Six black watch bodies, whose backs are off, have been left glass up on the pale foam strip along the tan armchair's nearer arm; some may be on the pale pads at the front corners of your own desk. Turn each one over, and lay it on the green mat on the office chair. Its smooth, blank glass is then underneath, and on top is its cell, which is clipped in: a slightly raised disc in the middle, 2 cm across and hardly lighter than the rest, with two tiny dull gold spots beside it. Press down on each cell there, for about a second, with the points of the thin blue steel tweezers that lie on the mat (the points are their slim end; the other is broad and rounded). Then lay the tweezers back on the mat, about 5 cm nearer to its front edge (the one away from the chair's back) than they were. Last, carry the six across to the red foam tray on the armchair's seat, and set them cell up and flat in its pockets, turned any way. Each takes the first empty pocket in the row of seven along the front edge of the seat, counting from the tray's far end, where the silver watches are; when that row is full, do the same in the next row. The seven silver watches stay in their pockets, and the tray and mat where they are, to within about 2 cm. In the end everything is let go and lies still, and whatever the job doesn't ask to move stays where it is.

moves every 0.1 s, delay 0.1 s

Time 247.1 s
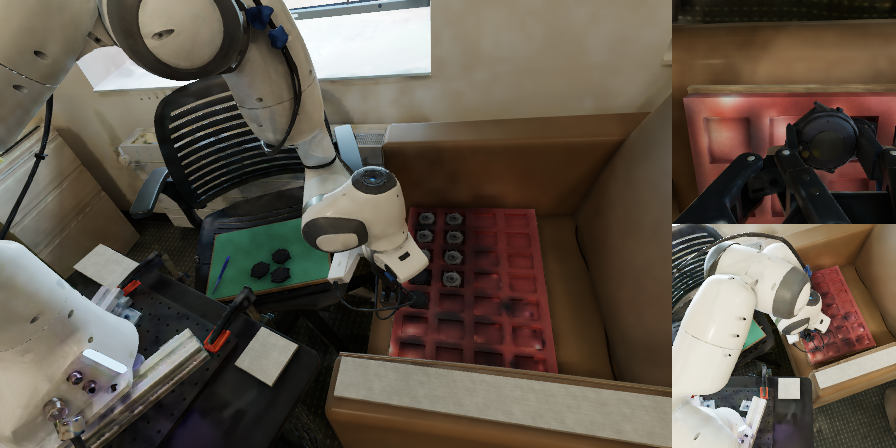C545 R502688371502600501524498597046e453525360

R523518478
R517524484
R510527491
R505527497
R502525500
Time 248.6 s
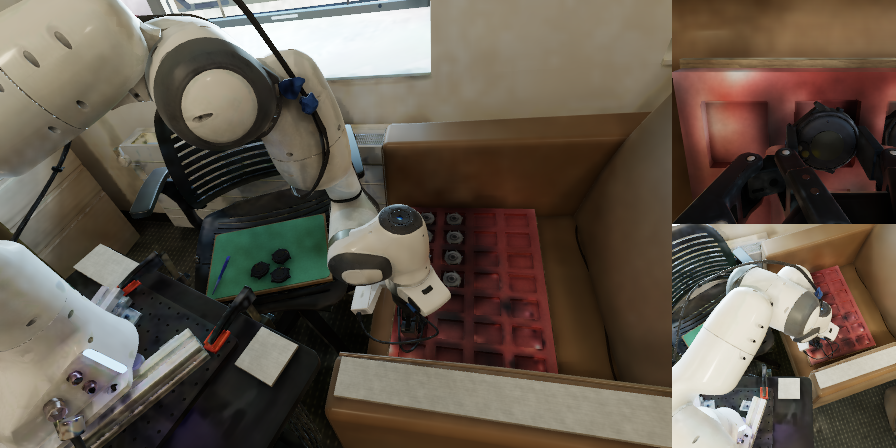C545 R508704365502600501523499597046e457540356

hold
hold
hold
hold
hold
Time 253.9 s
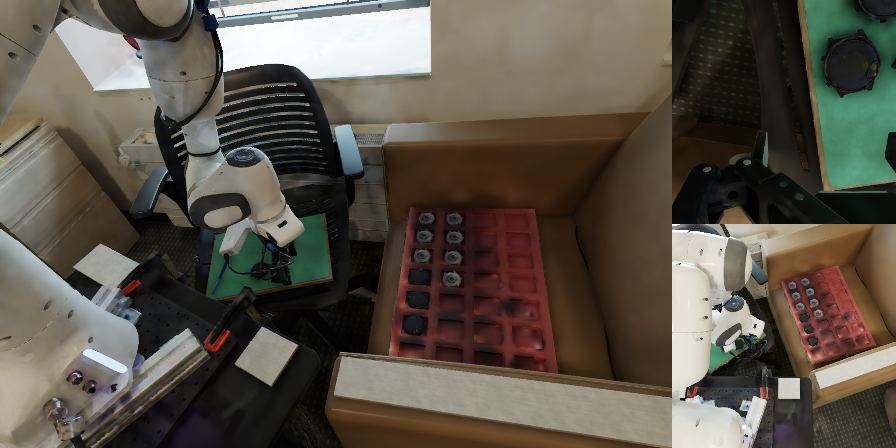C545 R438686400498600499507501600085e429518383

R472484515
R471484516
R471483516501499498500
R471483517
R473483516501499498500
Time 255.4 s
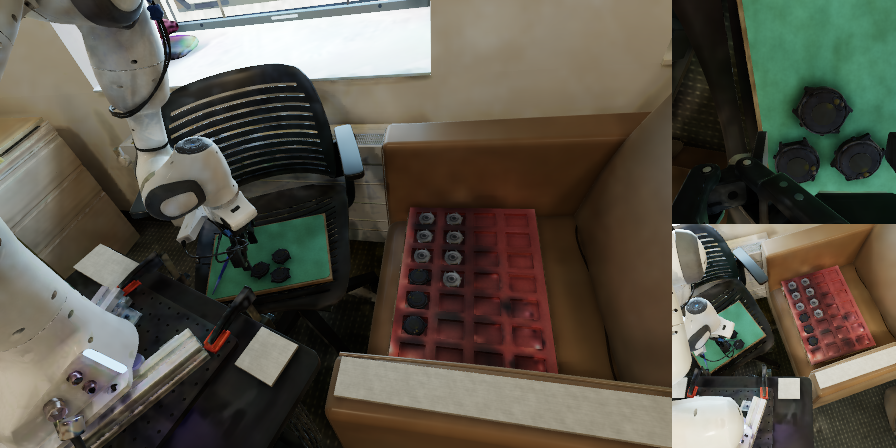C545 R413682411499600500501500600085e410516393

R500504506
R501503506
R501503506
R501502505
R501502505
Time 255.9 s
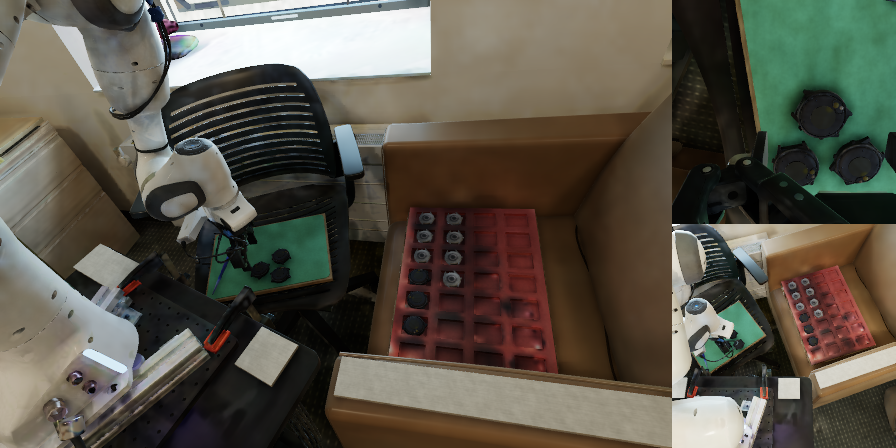C545 R412683412499600500501500600085e410516393

R501502504
R501501503
R501501502
hold
hold
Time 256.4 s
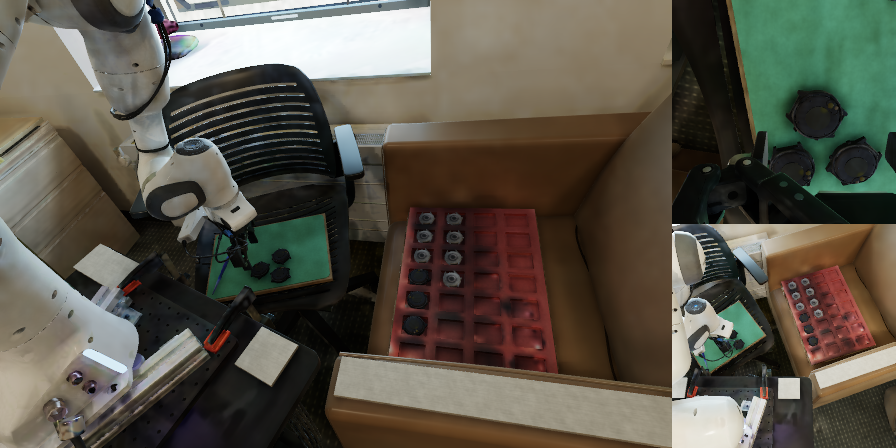C545 R413684413499600500503500600085e409517393

hold
hold
hold
hold
R500510500500500500495
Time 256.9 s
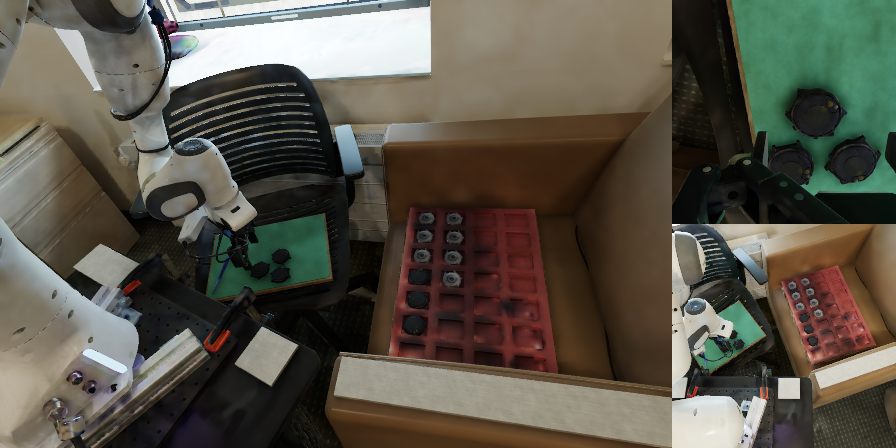C545 R413684413500600500502500600085e409518394

R499521500500500500495
R500531500500500500491
R500537500500500500495
R501536501500500500495
R501532503
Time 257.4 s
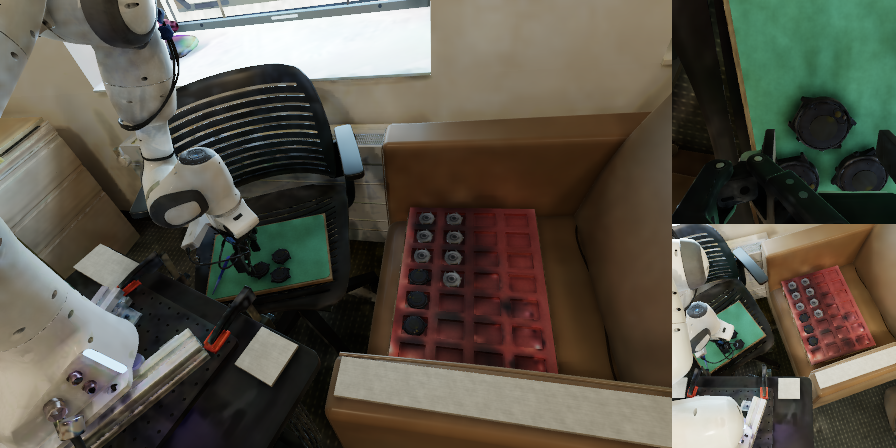C545 R412692412500600499502501600074e410524395

R502522504
R503513504
R503506504
R503503503
R502501502501499500492
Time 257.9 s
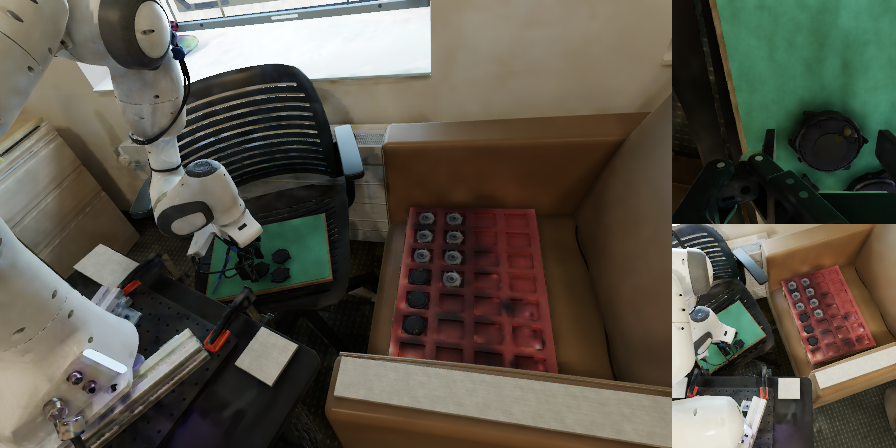C545 R412697413500600500503500600074e410531396

R502501501500499501492
R502502500500500501460
R502502499500500501460
R501502499500501501460
R500502499500501501460
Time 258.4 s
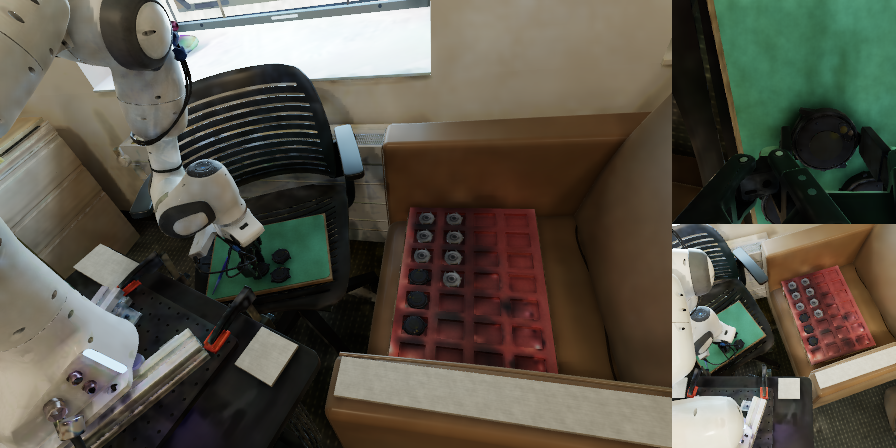C545 R413697413500600500501500600046e411531396

R499488500500501500460
R499476500500501500460
R511461491500502500460
R522448482
R532453473499503501490
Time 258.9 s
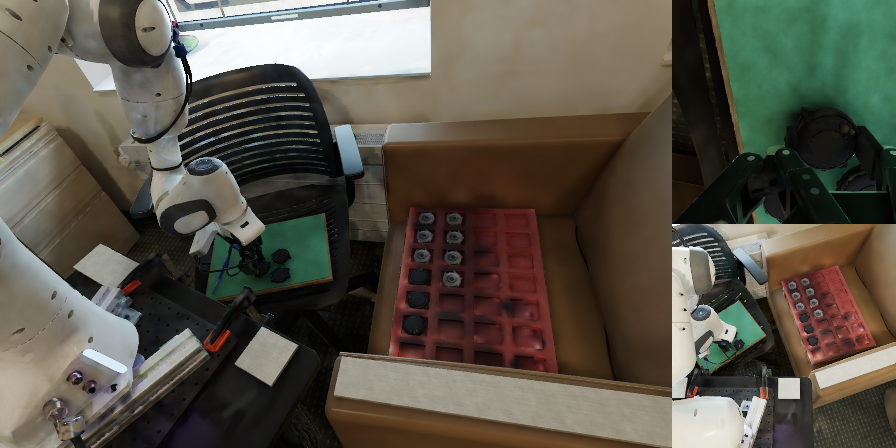C545 R415694413501600501503499600046e414528394

R538464467
R539476464499501501490
R527485471
R526489472500500501490
R527490474500500500490
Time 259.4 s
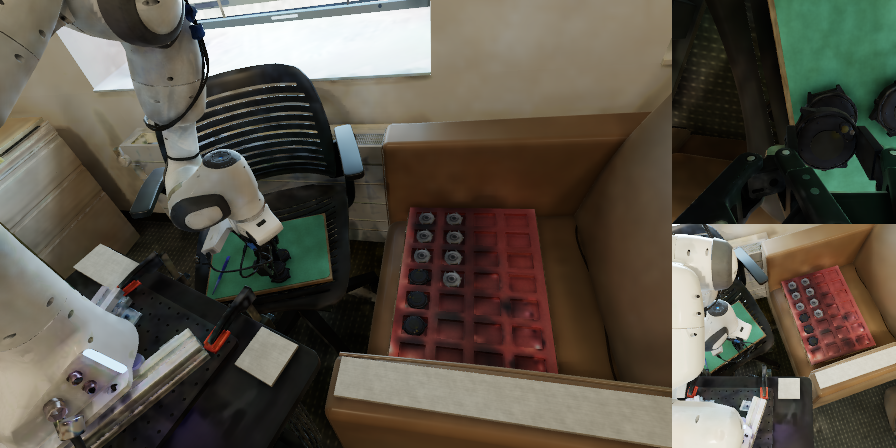C545 R430687403500600500508500600046e426521386

R531490473
R525491478
R528491477500500499490
R530492476
R534492473500500499490
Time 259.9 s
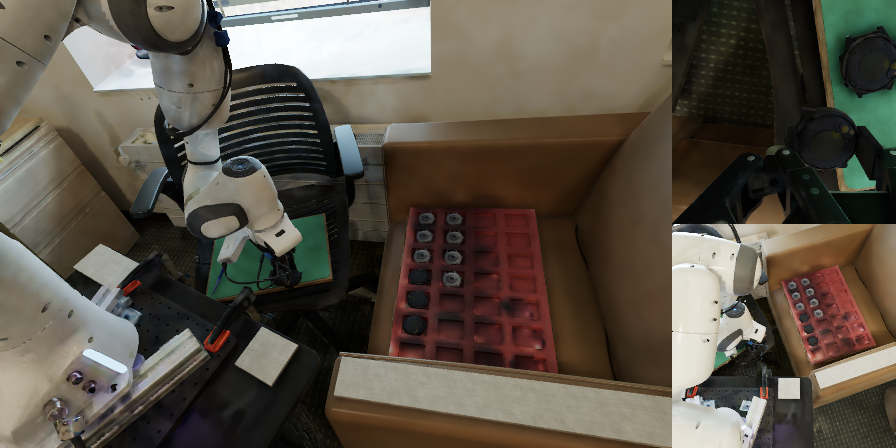C545 R440688395499600500510500599046e435521380

R527492477
R528492476
R529493475500500500490
R533493473
R526493479
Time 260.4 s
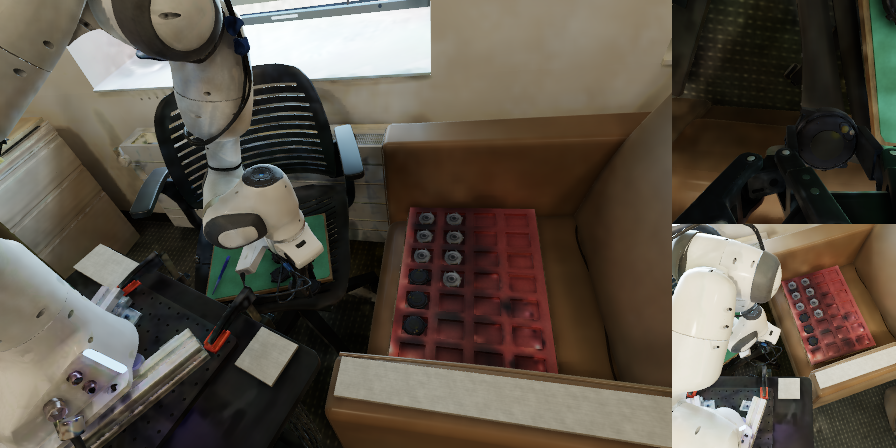C545 R453688385501600500513499599046e443521372

R528494479500500501490
R530494479
R535495478500500502490
R529494482
R530494482500500502490
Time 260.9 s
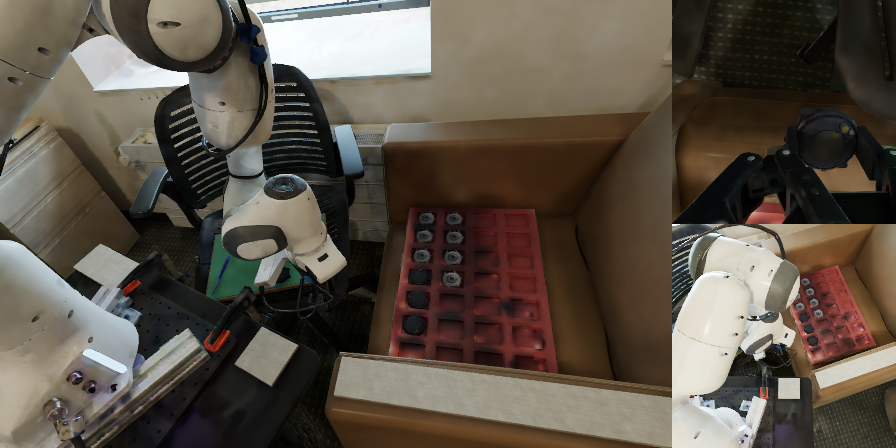C545 R464688377501600500516500599046e449521365

R532494481
R535494479500500501490
R528494483
R530494482
R531495481500500502490
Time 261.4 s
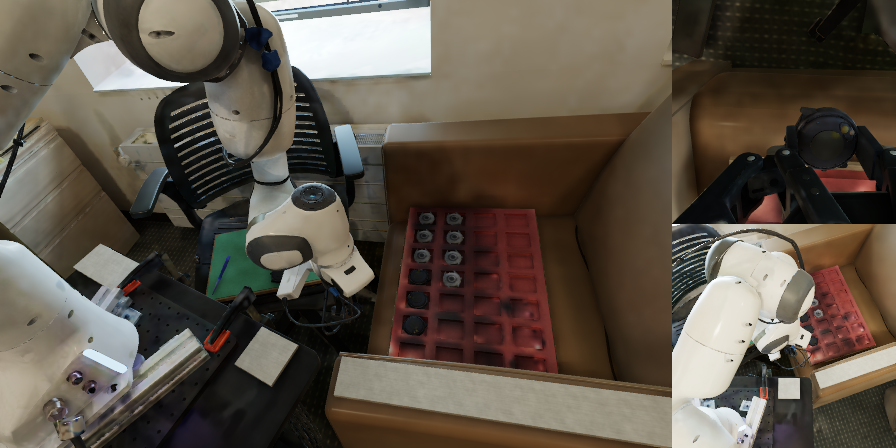C545 R477689367501600500518500598046e453521357

R536496478
R529496484
R531496483501500501490
R532497482
R536498479501500501490
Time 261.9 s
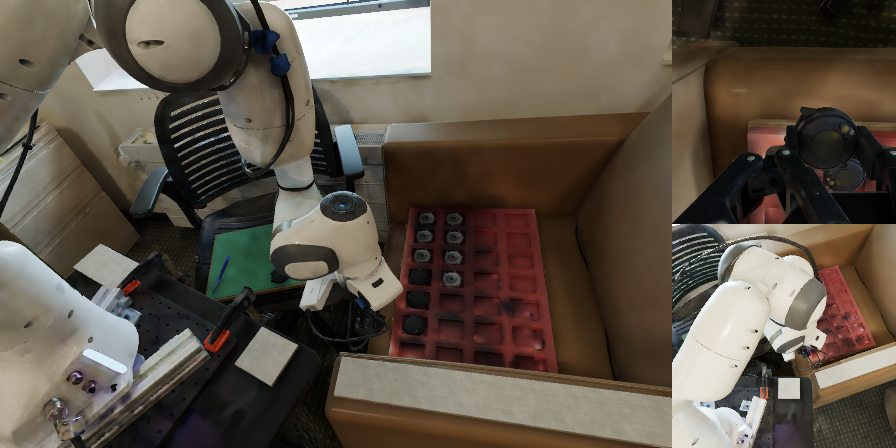C545 R489688359501600500521500598046e456521351

R529499483
R529506483501500501490
R529513484
R529517485500500501490
R523523490
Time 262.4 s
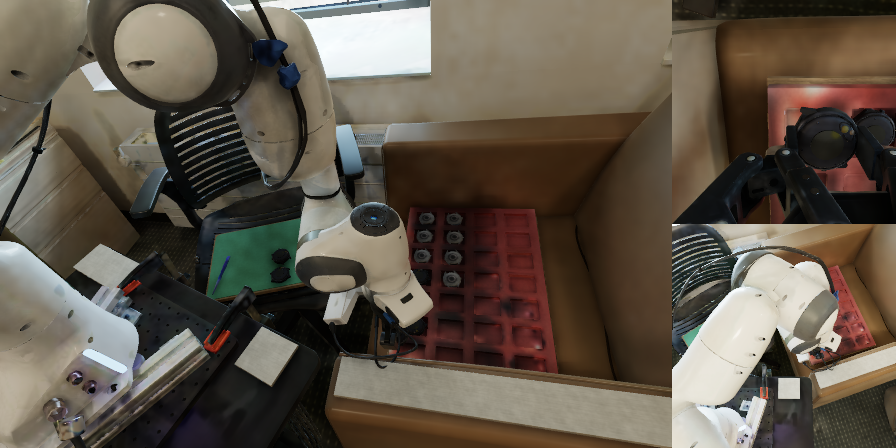C545 R500690350501600500524500597046e459524345

R516526496e507528493
R509527501e505527496
R505525503
R504518503
R504514505
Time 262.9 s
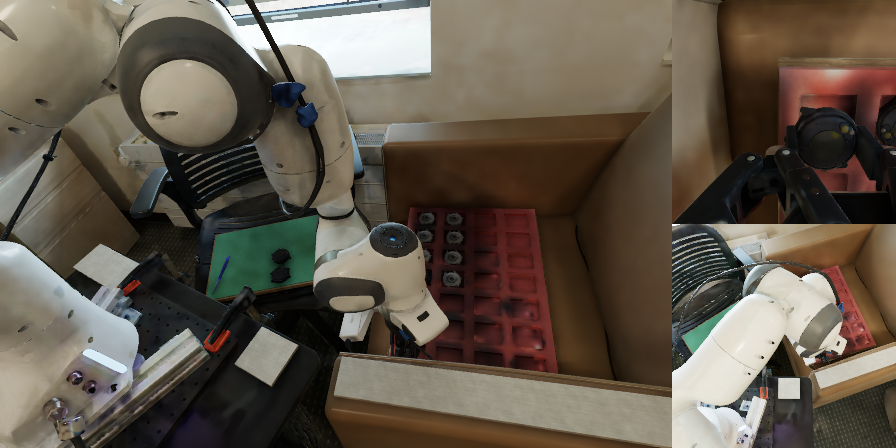C545 R503698348500600499523500597046e461531343

R505510506
R504509506
R503506506
R503507505
R502507505
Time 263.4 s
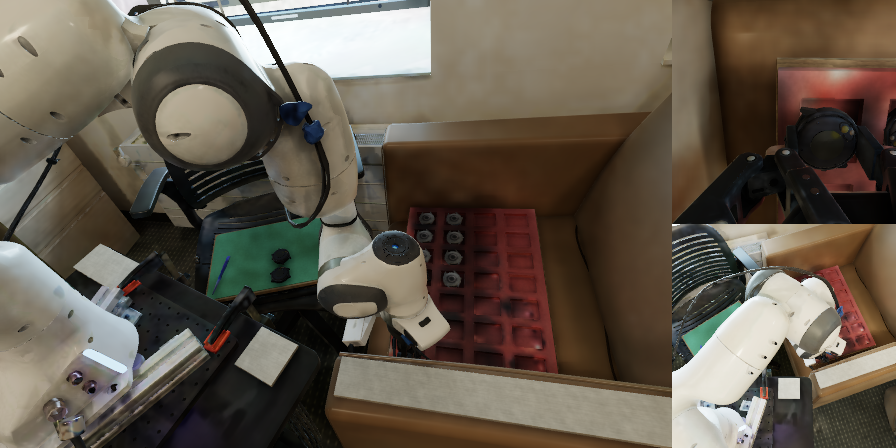C545 R504702348500600500523500597046e462536343

R502508505
R502506505
R502504505
R502501505
R502500505
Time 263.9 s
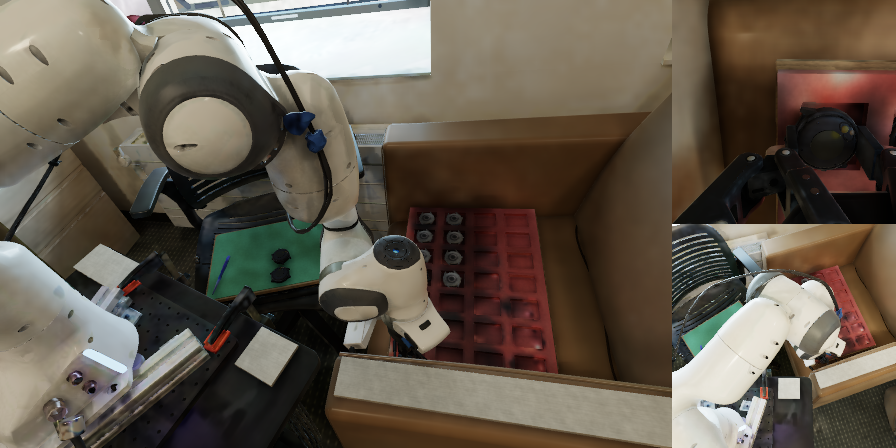C545 R504704348500600500523500597046e462538343

R502499505
R501499504
R499500503
R498500502
R498500501
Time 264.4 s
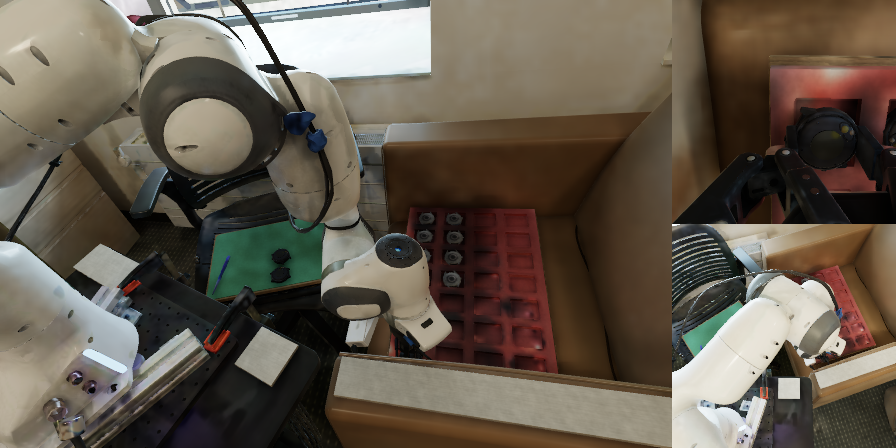C545 R505704349500600500523500597046e462538343

hold
hold
hold
R499499500500500500514
R499499500500500500511
R500499499500500500511
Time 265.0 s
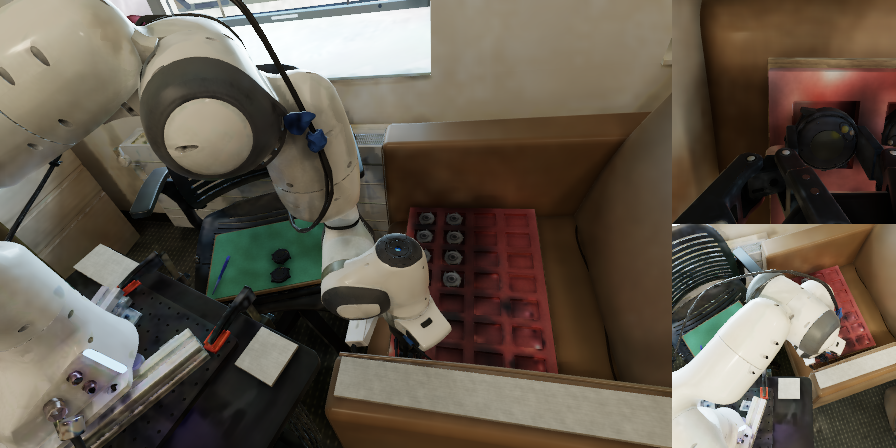C545 R504704349500600500523500597051e462538343

R500498499500500500505
R499486500
R499475500
R489459509500502500512
R478446518500505501512
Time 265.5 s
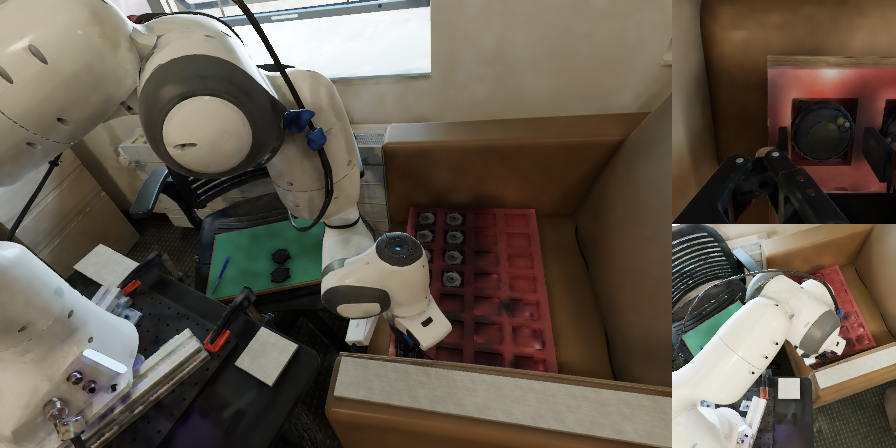C545 R505703349500600500523500597058e461537343

R467451527500507501514
R459461531500508501505
R456474532499508500500
R465483521499507499500
R468487519499507498500
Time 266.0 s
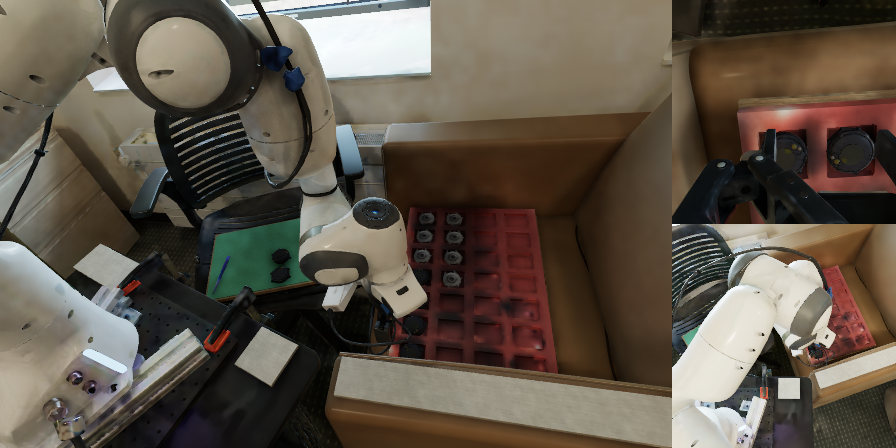C545 R493692362498600501531500595073e457525351

R469487520499508498500
R468486523500509498500
R475486519500507498500
R474485521500507498507
R473485522499508498507
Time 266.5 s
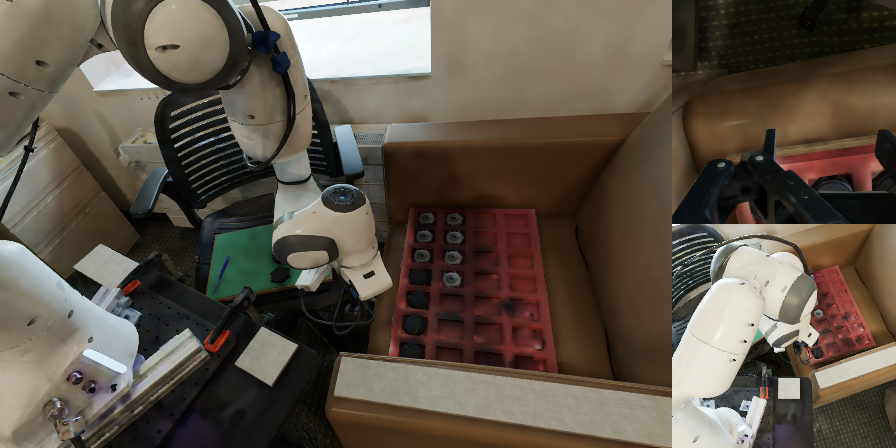C545 R482691371498600501539500592075e453524359

R469485525499509498505
R475485520499507498500
R474485521499507498500
R473484522500507498500
R470484525500508497500
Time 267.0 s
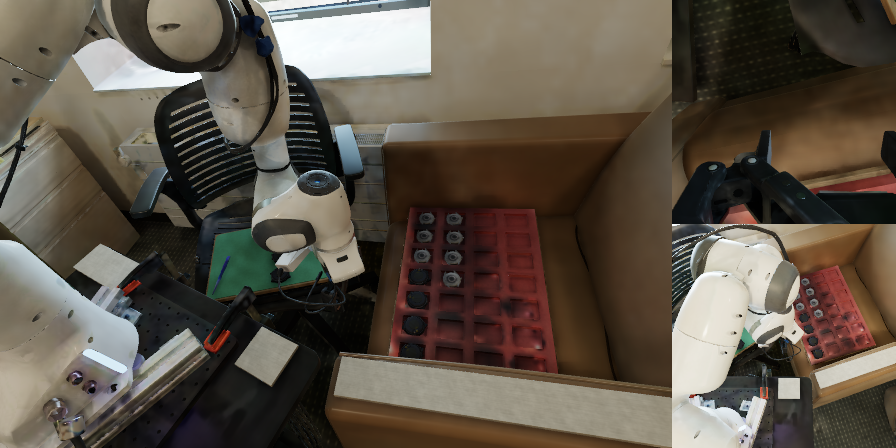C545 R472690380498600500546501589080e448522366

R477485519500507497500
R475485519499507497505
R474484521499508498505
R471483525499509498500
R477484520500507498500
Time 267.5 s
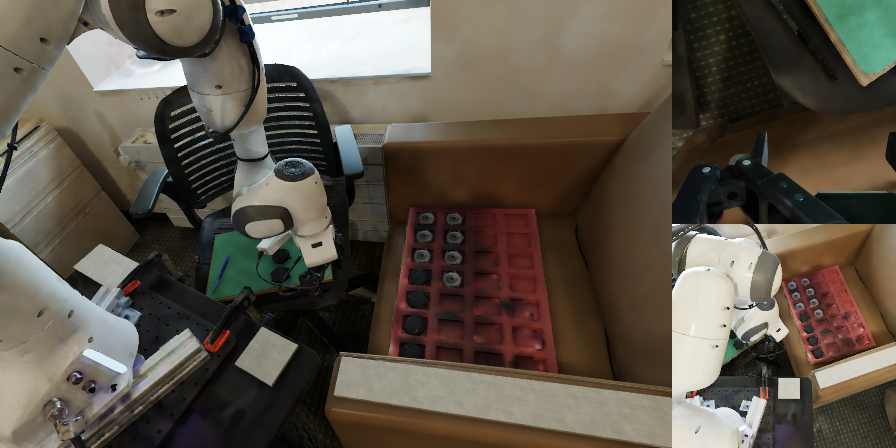C545 R460688391498600500555501584085e440521374

R475484521500506498500
R474484521500507498500
R471483524499509498500
R478484518499507498500
R475484521499507498500
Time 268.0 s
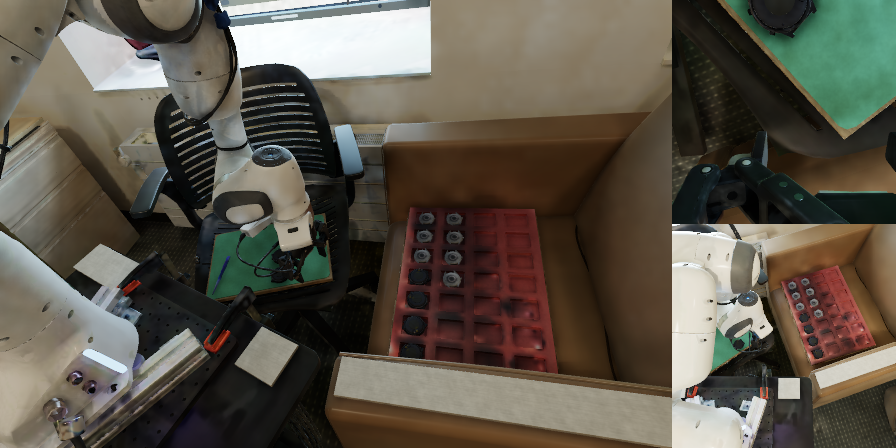C545 R449686402499600501561500579085e431519382

R474484522499507499500
R472483524499508499500
R479485519500507499500
R478484522500507499500
R478485522500508500500
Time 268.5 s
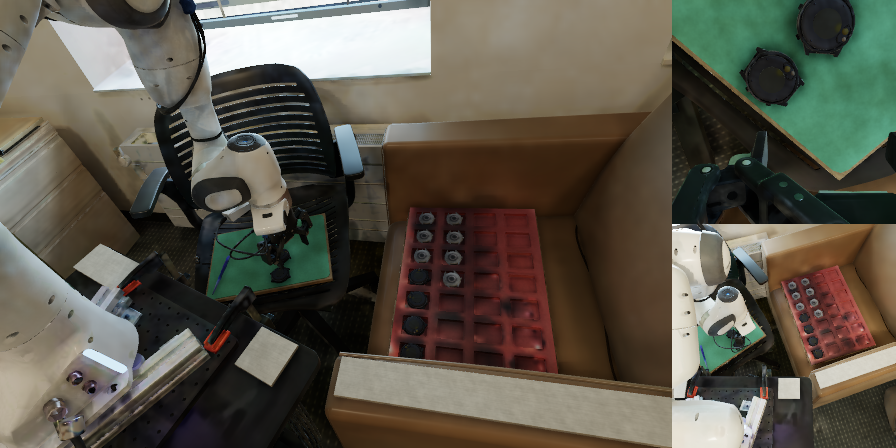C545 R439684410500600500567500575085e420517389

R478486523500508500500
R480486523500507500500
R483492520500506500500
R487496515500505500500
R492500511500504500500
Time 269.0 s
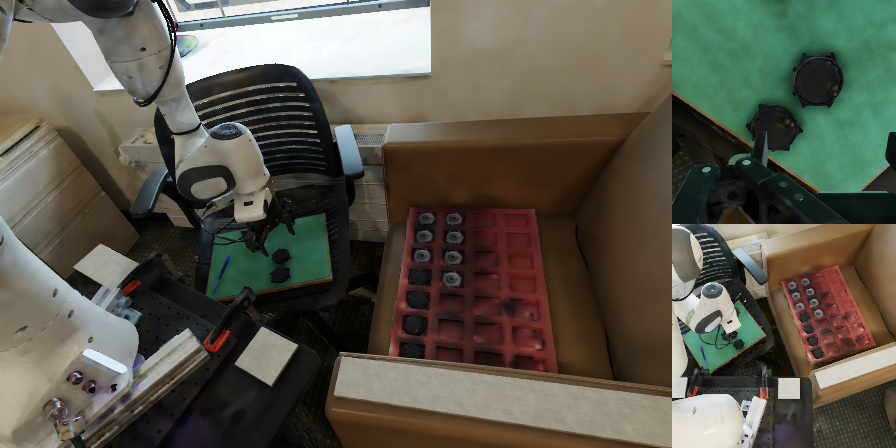C545 R430681418500600500572500569085e408515393

R495502508500504500500
R498504507500503500500
R499505506500503500500
R498506506
R498507506500503499500
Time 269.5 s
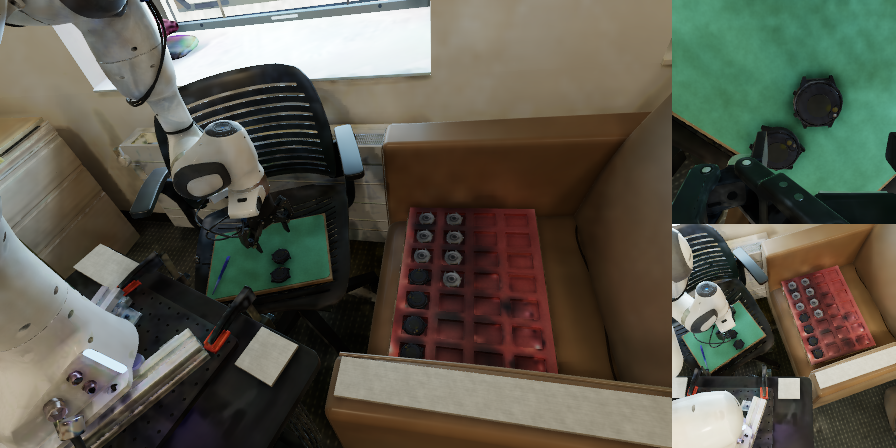C545 R427682422499600500574500567085e404515395

R498507505
R500505504
R502504502
R503502501
R504501501
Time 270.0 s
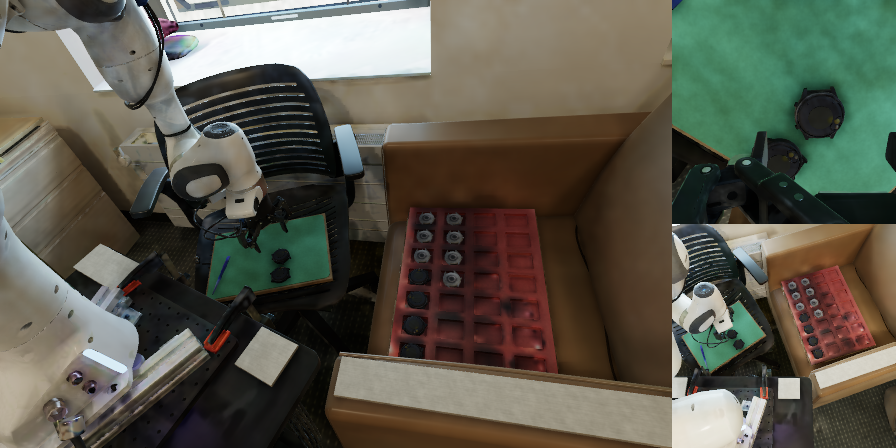C545 R425683423500600500575500566085e401517396

R504501500
R504501500
R503501500
R502501500
hold
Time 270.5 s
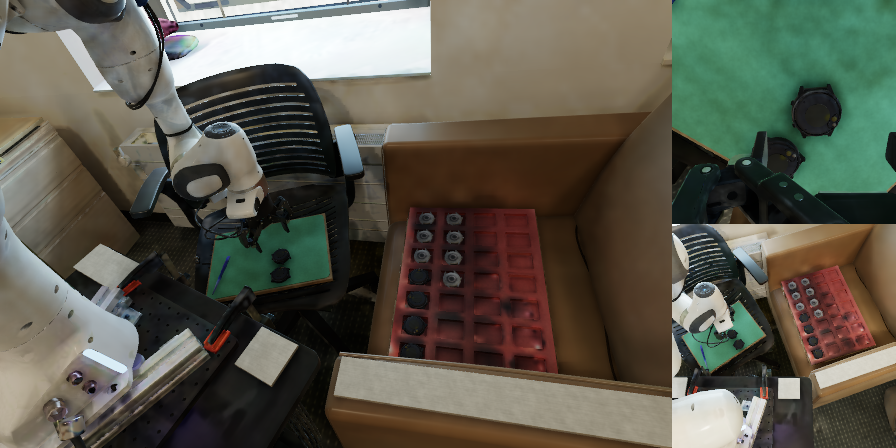C545 R426683423500600500576500565085e401517396

hold
hold
hold
hold
hold
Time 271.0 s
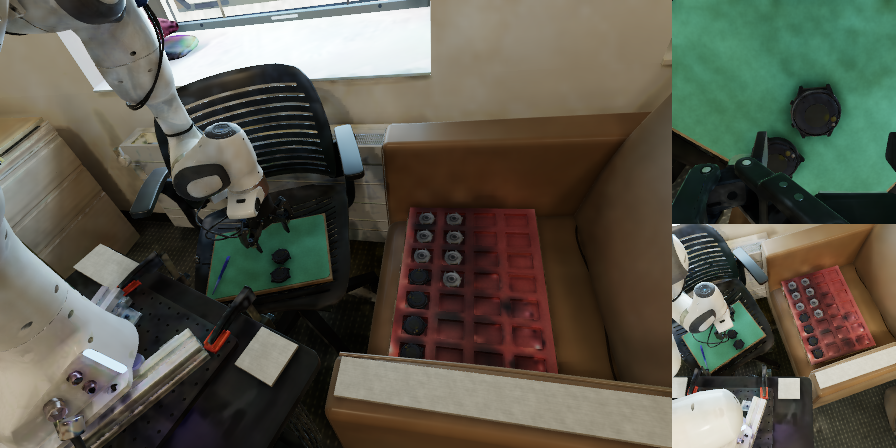C545 R426684423501600500576500565085e401518396

hold
R499511501500500501494
R499521501500500501494
R500531501500500500491
R500537501
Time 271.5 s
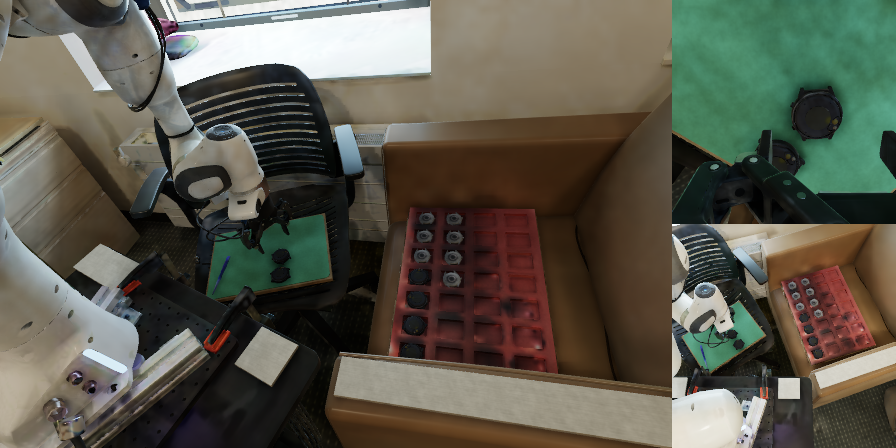C545 R426687423500600500575500566079e401521396

R500536501501501500495
R501532503
R502521504
R504512505
R503505505
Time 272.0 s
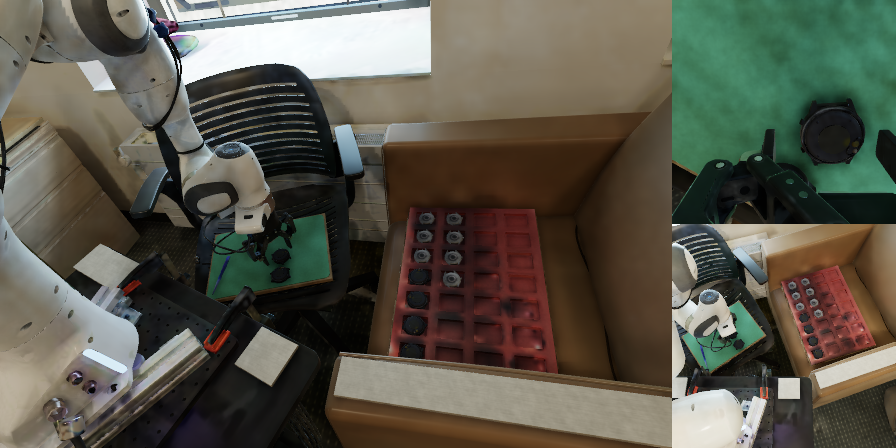C545 R425696422499600498575502566074e403529398

R502501505
R502500504502500499491
R501500503501500499491
R501501501501500499460
R501502500500500499460
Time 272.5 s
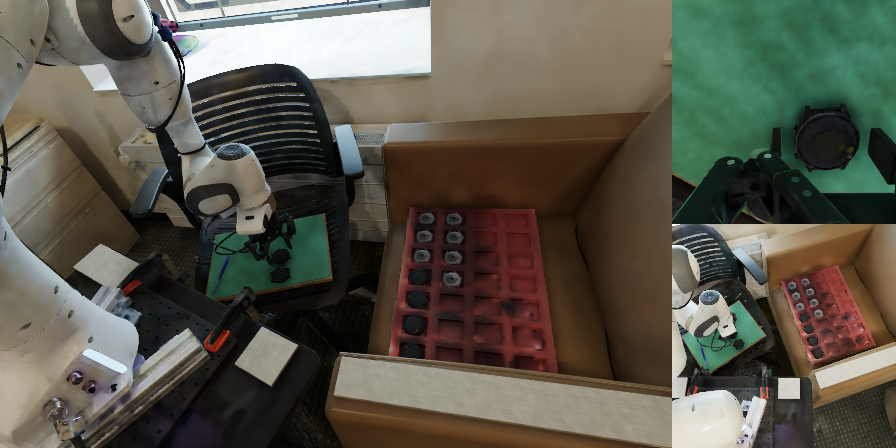C545 R426697423500600500576500565064e403531398

R501502500500500500460
R500502500500500500460
R501488500500500500460
R501476500500500500460
R514461492500498500460
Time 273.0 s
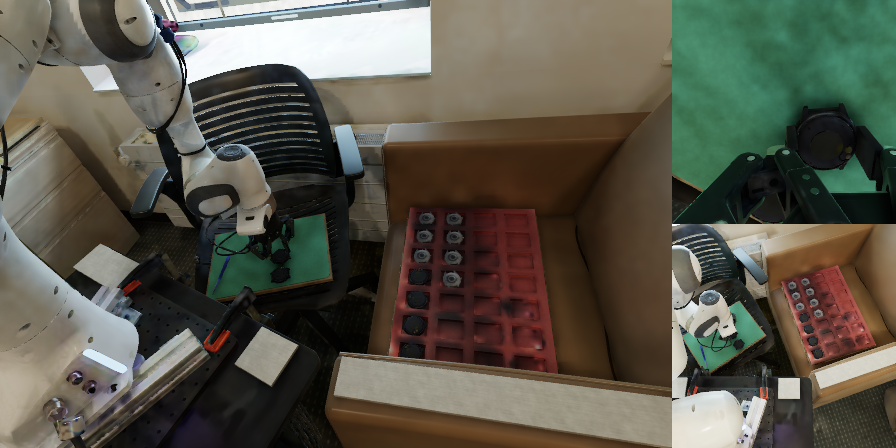C545 R426697423500600500576500565046e405530397

R525448482500495500490
R536454473499493501490
R541464467499492502490
R541477464498492502490
R528485470498494502490
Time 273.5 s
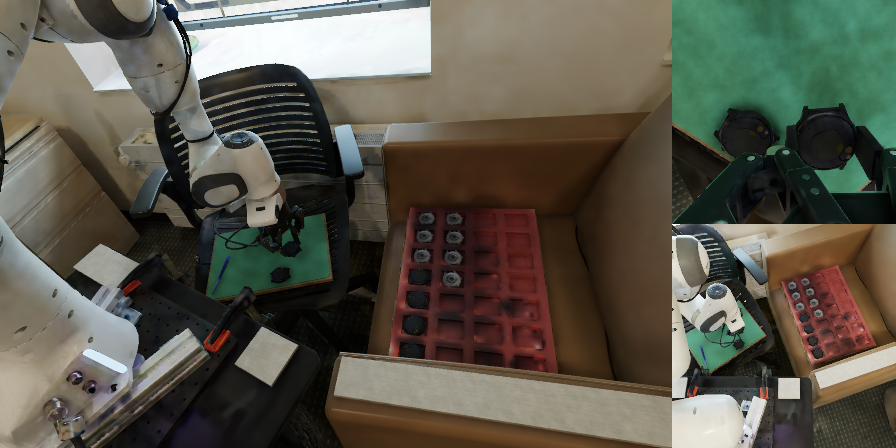C545 R440687418502600501571498571046e413522393

R524490473499493502490
R524491476499492502490
R529491476499492502490
R524491480499494501490
R528492479499494501490
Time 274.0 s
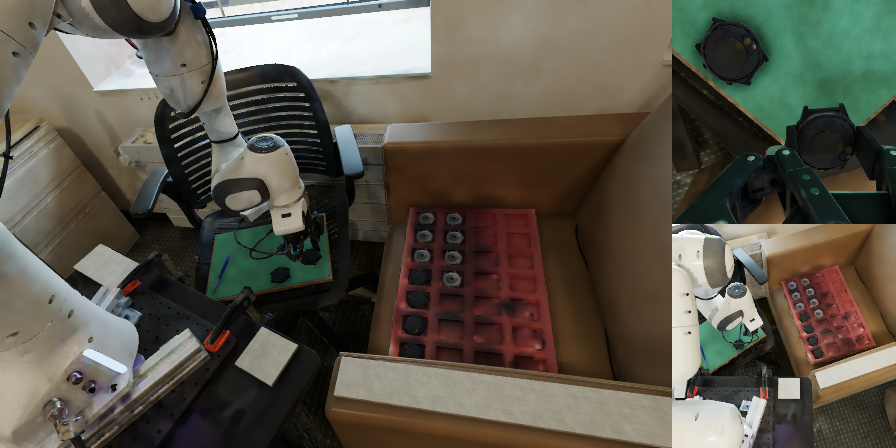C545 R451687410501600501565499576046e423521388

R531492479499493501490
R535493477499492502490
R529493482499493502490
R531494482499493503490
R533495483500493503490
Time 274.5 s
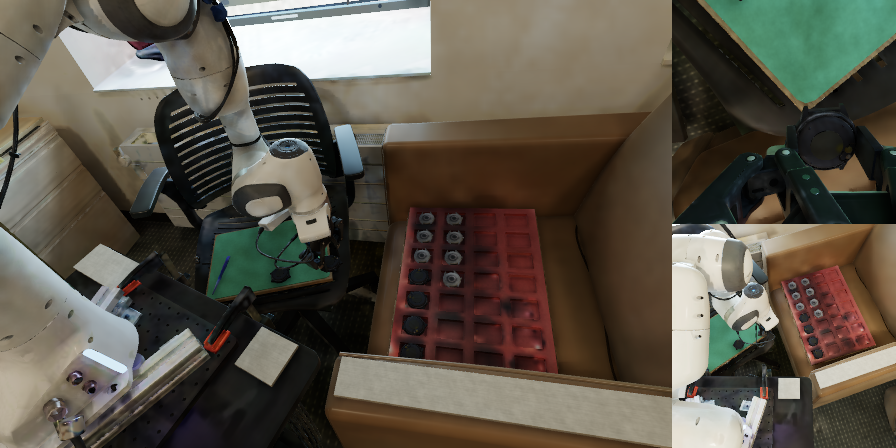C545 R465687402502600500558498581046e432521382

R537496482499492503490
R529497485499494503490
R531498484499494502490
R533499484499493502490
R537501483499492502490
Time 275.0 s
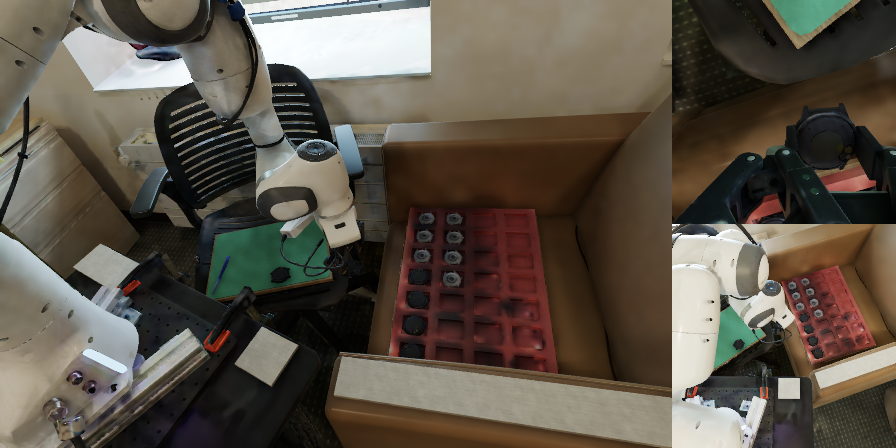C545 R477686397502600501552498585046e438521377

R530501486499493503490
R532502485499493503490
R535502485499493503490
R539502484499492502490
R532502488499494502490
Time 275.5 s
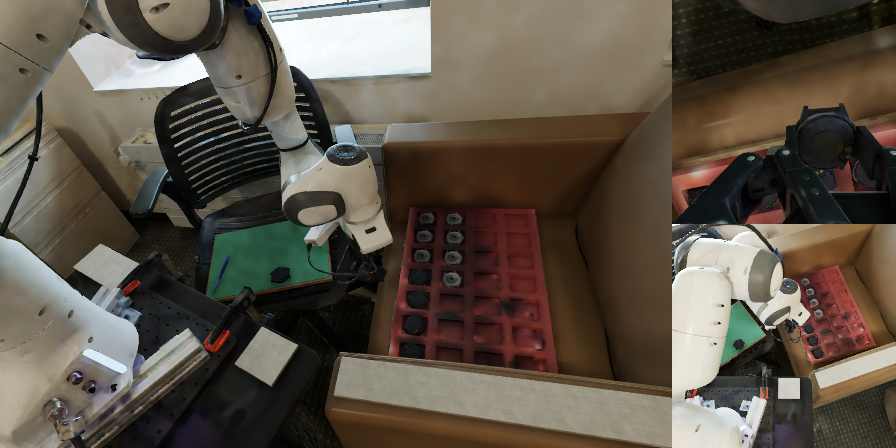C545 R491686391502600501545499590046e443523372

R533502488499493502490
R535502488499493502490
R540502487499492502490
R533502489499493502490
R535502488499493503490
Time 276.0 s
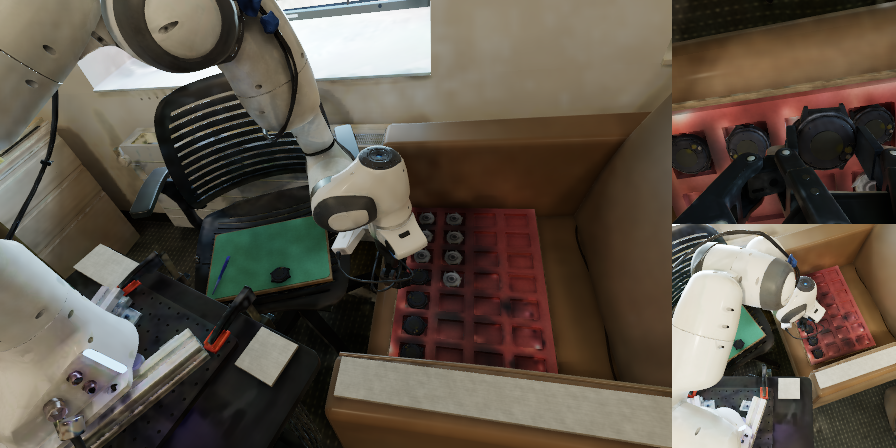C545 R505687386502600501537498593046e448526367

R537503489499493503490
R542503488499492502490
R534502491499493502490
R534507491499493502490
R535512492499493502490
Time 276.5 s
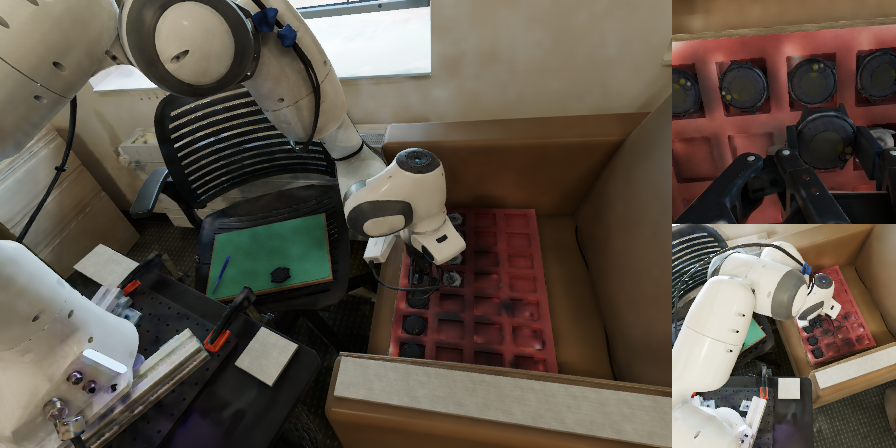C545 R520688380502600501529498596046e453533362

R536515492499493502490
R528523495499494502490
R518527498499496502490
R510528501499497502490
R505526504498497502490
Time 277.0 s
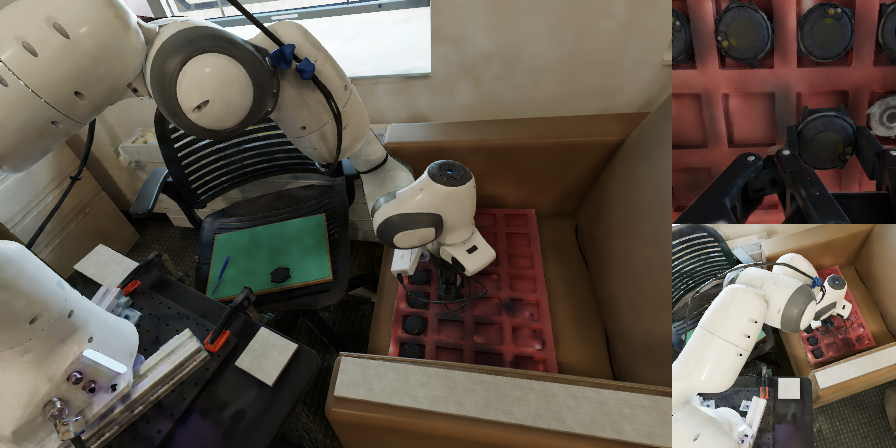C545 R530694376501600501525498597046e456542357

R503518505498497502490
R502513505
R502509504
R501508503
R500505503
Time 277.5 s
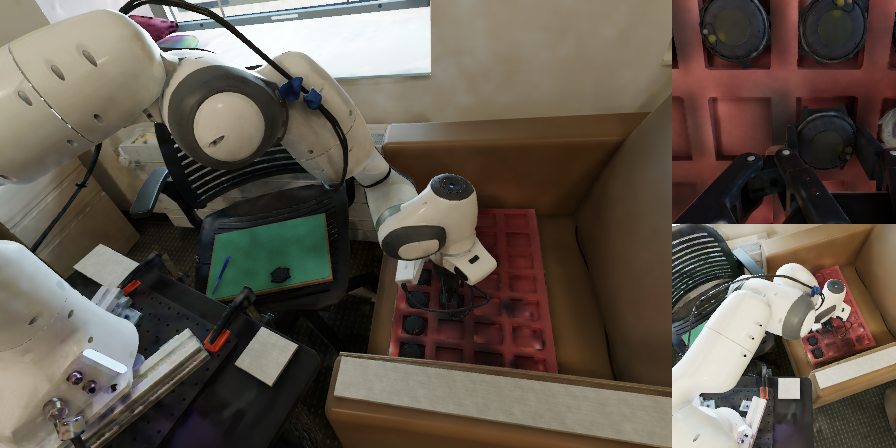C545 R531701377501600501523498597046e455549357

R500506502
R499506502
R499507501
R499505501
R499502501
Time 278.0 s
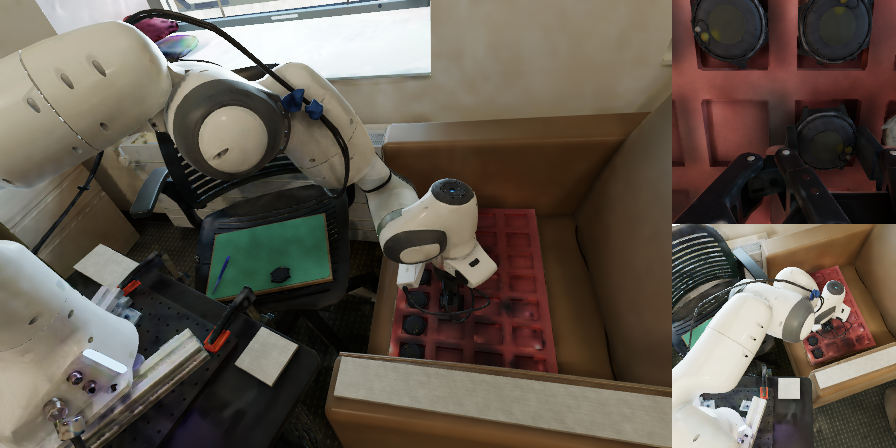C545 R531703377501600502522498597046e455553356

R499500502
R498498502
R498498502
R498498501
R498498501
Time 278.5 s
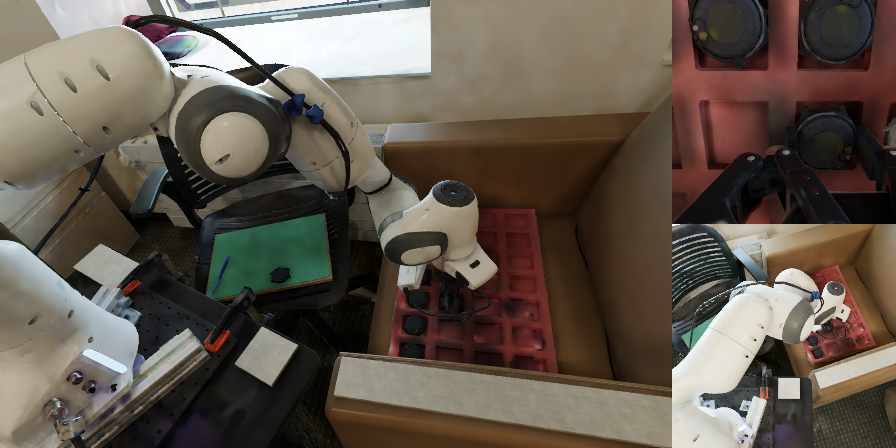C545 R531704377500600501522499598046e455554356

R499498501
R498499502
R498500502
hold
hold
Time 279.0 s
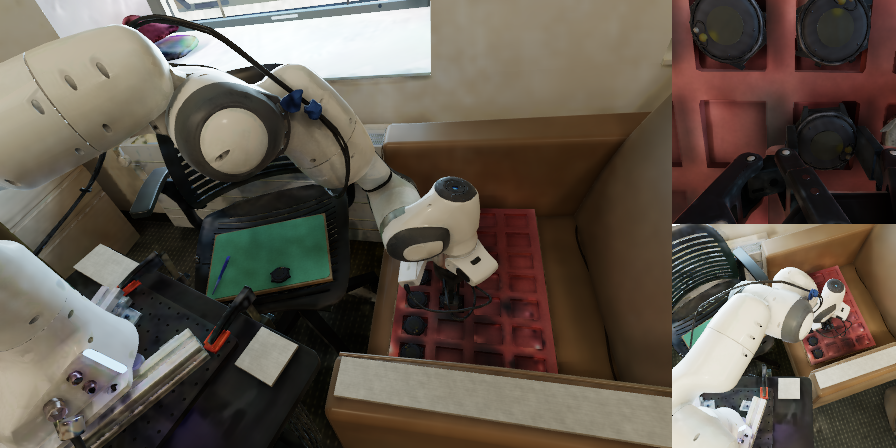C545 R531704378499600500522500598046e455554357

hold
R500500498
hold
hold
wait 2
R500499500501501500514
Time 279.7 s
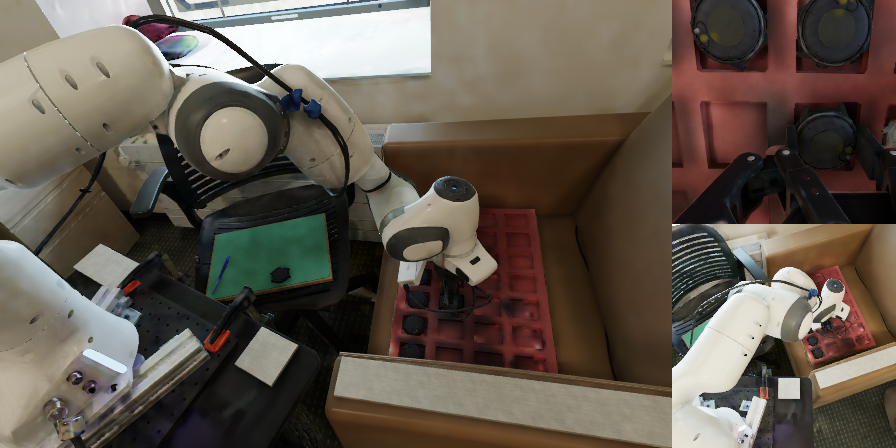C545 R531704378499600499522501598046e454554357

R500499500501501500511
R500499500501501500511
R500499500501500500505
R499487501
R499475501
